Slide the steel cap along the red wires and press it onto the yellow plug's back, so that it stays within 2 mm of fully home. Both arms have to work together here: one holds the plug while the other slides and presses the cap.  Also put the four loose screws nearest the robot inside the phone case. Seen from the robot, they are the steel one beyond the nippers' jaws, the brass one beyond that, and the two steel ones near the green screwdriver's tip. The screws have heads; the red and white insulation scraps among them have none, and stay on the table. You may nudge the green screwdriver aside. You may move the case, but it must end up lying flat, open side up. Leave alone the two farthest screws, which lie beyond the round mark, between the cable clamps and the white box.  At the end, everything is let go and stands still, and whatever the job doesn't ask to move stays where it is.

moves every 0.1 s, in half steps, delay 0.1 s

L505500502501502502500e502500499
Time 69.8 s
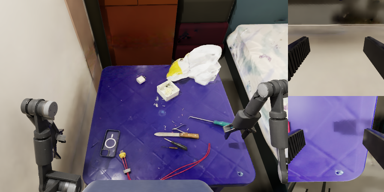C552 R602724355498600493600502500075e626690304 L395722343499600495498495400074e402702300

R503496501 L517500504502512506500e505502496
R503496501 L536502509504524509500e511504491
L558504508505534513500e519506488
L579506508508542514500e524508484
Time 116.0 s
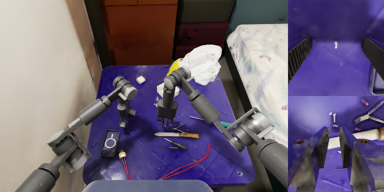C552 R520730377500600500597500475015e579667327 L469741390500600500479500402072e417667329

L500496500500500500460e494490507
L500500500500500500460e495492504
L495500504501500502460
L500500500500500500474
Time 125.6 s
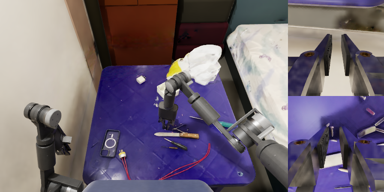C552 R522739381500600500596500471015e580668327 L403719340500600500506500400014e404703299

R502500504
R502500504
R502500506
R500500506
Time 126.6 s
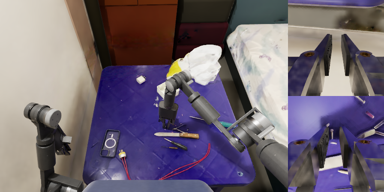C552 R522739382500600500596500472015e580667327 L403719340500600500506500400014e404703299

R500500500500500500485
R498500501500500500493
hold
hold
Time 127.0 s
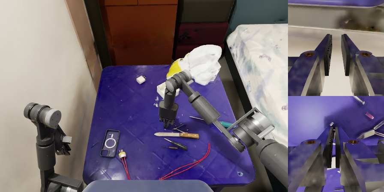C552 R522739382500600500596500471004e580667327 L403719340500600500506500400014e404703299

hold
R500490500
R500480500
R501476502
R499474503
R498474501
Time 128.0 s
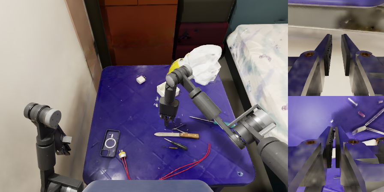C552 R522731382500600500596500472004e580664329 L403719340500600500506500400014e404703299

R498496501
hold
hold
R480502500503494503497e497504497
R429508497512472508497e484508492
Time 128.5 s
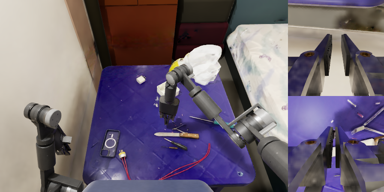C552 R522729382500600500596500472004e579663329 L403719340500600500506500400014e404703299

R366514486523444514497e468514485
R311514462531424517497e454520478
R279506432534412520497e446520475
R270494401535410522497e447520472
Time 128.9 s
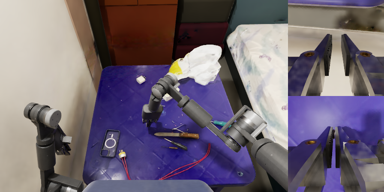C552 R491731379484597516598513517004e573666326 L403719340500600500506500400014e404703299

R291484383532418524497e452518474
R334482387526436520497e463514479
R400488422516462513497e475508487
R461494464506484504497e489502494
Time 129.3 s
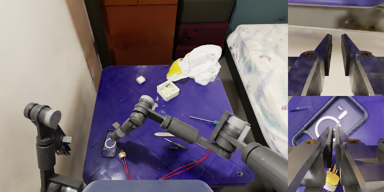C552 R453728358459589522572517567004e565669321 L403719340500600500506500400014e404703299

R492500492
hold
hold
hold
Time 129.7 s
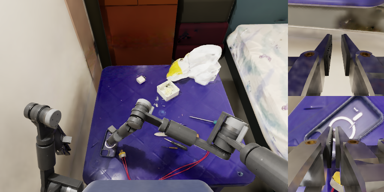C552 R450727355458588521569516570004e563669321 L403719340500600500506500400014e404703299

R500508500
R500518500
R501524497
R501524497
R502522499
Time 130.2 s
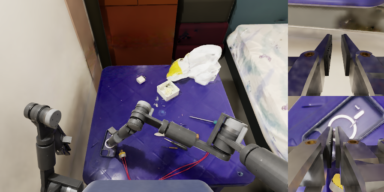C552 R449730355457588521569516570004e564670320 L403719340500600500506500400014e404703299

R500520500
R500520500
R499520498e505498502
R501512497e505494507
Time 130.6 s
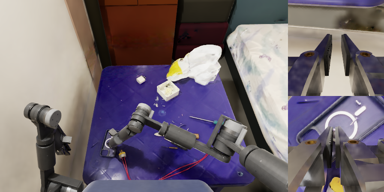C552 R449735355457588521569517570004e564672319 L403719340500600500506500400014e404703299

R503504501500500500514
R501500502500500500514
R501502502500500500512
hold
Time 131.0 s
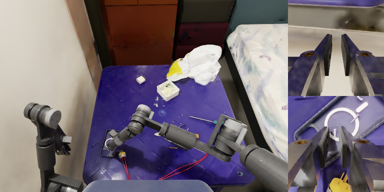C552 R449736355457588521569517570014e564671319 L403719340500600500506500400014e404703299

hold
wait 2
R500490500
R500480500
R500474500
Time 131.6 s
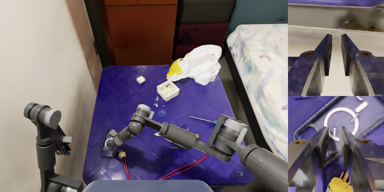C552 R450735355458588521569516570015e564671320 L403719340500600500506500400014e404703299

R498472501
R499474503
R499474503
R500484500
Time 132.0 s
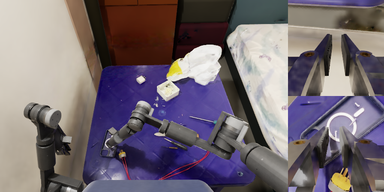C552 R450730355458588521569516570015e564669321 L403719340500600500506500400014e404703299

R498494501
hold
hold
R517500515500502496500e505500502
R565506553501504487500e518500506
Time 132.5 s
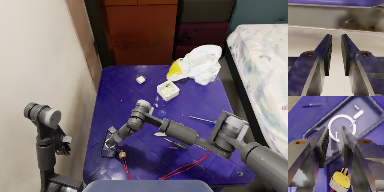C552 R450729355458588521569516570015e565668322 L403719340500600500506500400014e404703299

R628512594499506477500e536502513
R688516619493510468500e551502518
R727512618488512466500e560500520
R744504597482512466500e567498520
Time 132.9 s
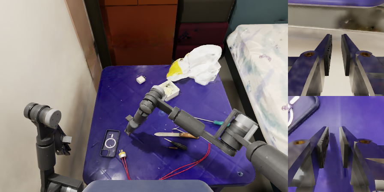C552 R480731374477595520573504568015e571668324 L403719340500600500506500400014e404703299

R741498569477510471500e566494518
R712490540474508478500e560494514
R666488519477506486500e548494510
R598490507487506495500e531498507
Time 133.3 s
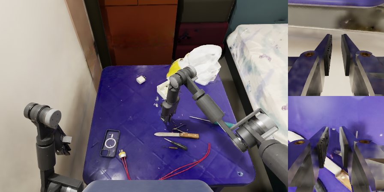C552 R527731386498600504576499565015e583667327 L403719340500600500506500400014e404703299

R538496504e516500502
R507500501
hold
hold
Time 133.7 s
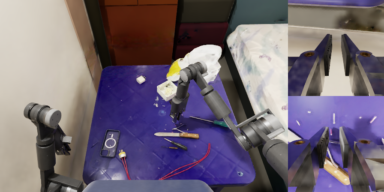C552 R535730387499600500578500563015e586667328 L403719340500600500506500400014e404703299

hold
R494514507e491498499
R485540517500502500500e478498498
R483546516e475498497
R489524505e484498498
R497506499
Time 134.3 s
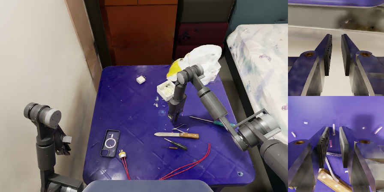C552 R533736390499600500578501562015e584667328 L403719340500600500506500400014e404703299

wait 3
R500506500
R500512500
R500510500
R500508500
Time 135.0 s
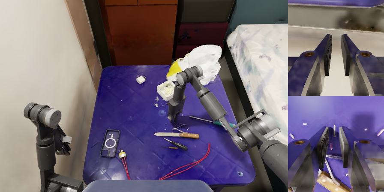C552 R533738390499600500578501562015e583667327 L403719340500600500506500400014e404703299

R500508500
R500508500
R499504498
hold
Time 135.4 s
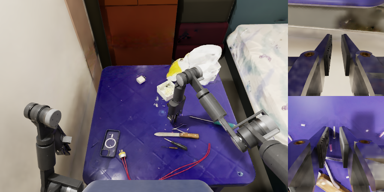C552 R533739390499600500578501562015e583668327 L403719340500600500506500400014e404703299

R500498500
R500496500
R500498500500500500485
R500500500500500500485
R500500500499500498494
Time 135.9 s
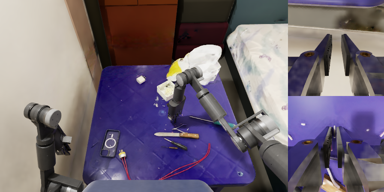C552 R533739389499600500578501562005e583668327 L403719340500600500506500400014e404703299

hold
hold
hold
R502490499
R500480500
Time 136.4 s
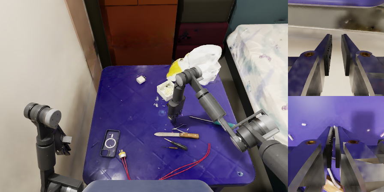C552 R533739389500600500578501562004e583667327 L403719340500600500506500400014e404703299

R501476502
R499474503
R499476503
R501476502
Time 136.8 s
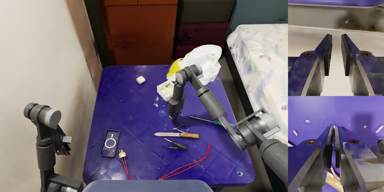C552 R533735389500600499578500563004e583666328 L403719340500600500506500400014e404703299

R501476502
R499474503
R498484501
R499494503
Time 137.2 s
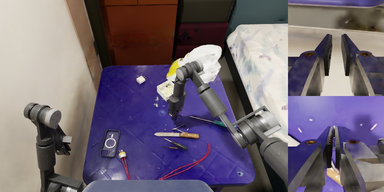C552 R533730389500600499578500563004e583664329 L403719340500600500506500400014e404703299

hold
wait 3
R482502503505496502497e499504498
R430508508514482507497e487506495
R365514504524466512497e470506491
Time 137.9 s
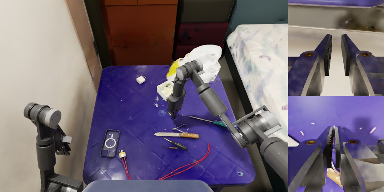C552 R529729391498600503576499565004e582664329 L403719340500600500506500400014e404703299

R304514487533452517497e456506488
R264510458535440522497e450506484
R247504419532436526497e447504483
R256498387529440527497e450502484
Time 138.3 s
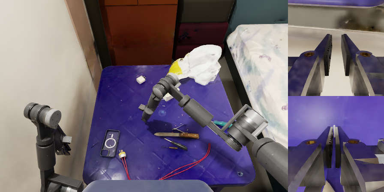C552 R487731386478595523549491587004e574665327 L403719340500600500506500400014e404703299

R291494373523446525497e457500485
R344494381517456521497e467500488
R410498418509472511497e482500492
R468502466503490503497e490500498
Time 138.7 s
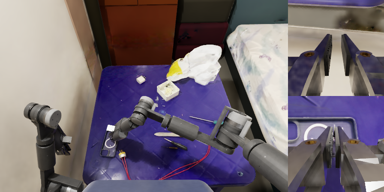C552 R448729363454585524519483597004e566665324 L403719340500600500506500400014e404703299

R492500492
hold
hold
hold
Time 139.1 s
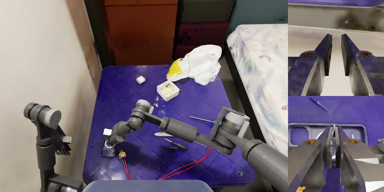C552 R445730361452585524517482597004e565665323 L403719340500600500506500400014e404703299

R500510500
R500520500
R502522499
R502520499
R500518500
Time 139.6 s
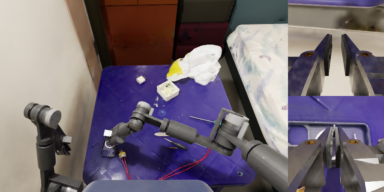C552 R445733361452584524517482597004e565666323 L403719340500600500506500400014e404703299

R500518500
R499512498
R499504498498500501514
R499500498500500500513
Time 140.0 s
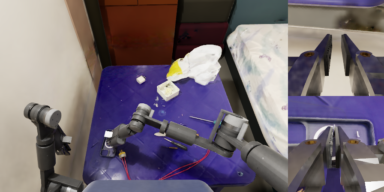C552 R445736361452585524517482597004e565668322 L403719340500600500506500400014e404703299

R500500500500500500512
hold
hold
hold
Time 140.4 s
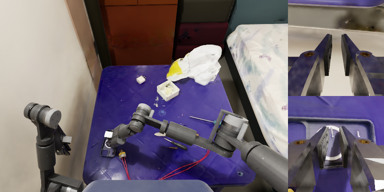C552 R445736361452585524517482597015e565667322 L403719340500600500506500400014e404703299

hold
R500490500
R501480502
R501474502500500500535
R501474502500500500535
R498474501500500500524
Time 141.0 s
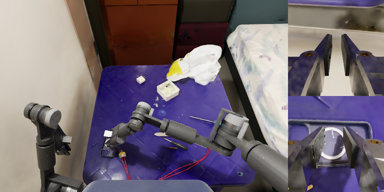C552 R445733360453585523517482597035e565666323 L403719340500600500506500400014e404703299

R498474501500500500506
R498482501
R501494502
hold
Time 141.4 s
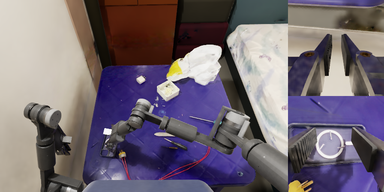C552 R445729360453585523517482597049e565664324 L403719340500600500506500400014e404703299

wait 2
R517500504498500496500e509494507
R568502513494502485500e527472523
R634496524488504470500e552444541
R685480533484506461500e571418551
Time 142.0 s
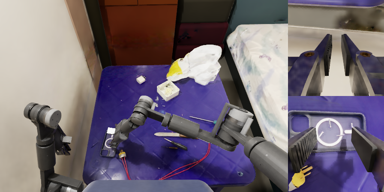C552 R455729360460589519516486598049e569660327 L403719340500600500506500400014e404703299

R715454532482508458500e584400552
R722430524480508458500e588392544
R703416515482510462500e580396532
R661420507486508471500e564412519
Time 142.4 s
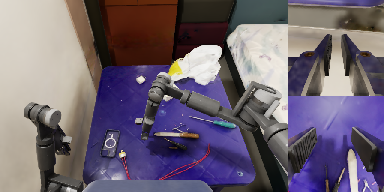C552 R498720363489599505518497598049e584642336 L403719340500600500506500400014e404703299

R598444502491504484500e542444508
R541476505498502494500e519476503
R508494503
hold
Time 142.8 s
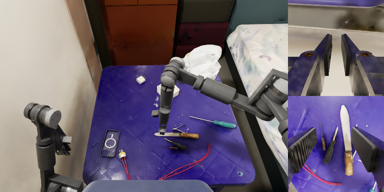C552 R515710363499600500520500598049e592631338 L403719340500600500506500400014e404703299

hold
hold
hold
hold
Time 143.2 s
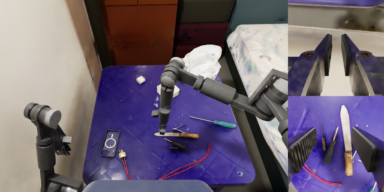C552 R515710363499600500520500598049e592631338 L403719340500600500506500400014e404703299

hold
hold
hold
hold
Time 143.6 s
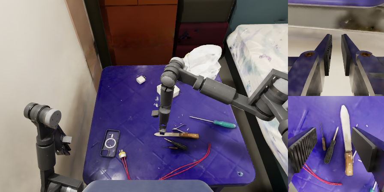C552 R515710363499600500520500598049e592631338 L403719340500600500506500400014e404703299

hold
hold
hold
hold
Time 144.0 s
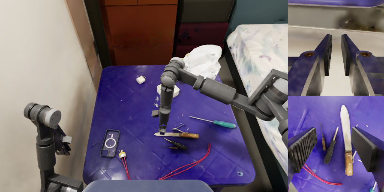C552 R515710363499600500520500598049e592631338 L403719340500600500506500400014e404703299

done
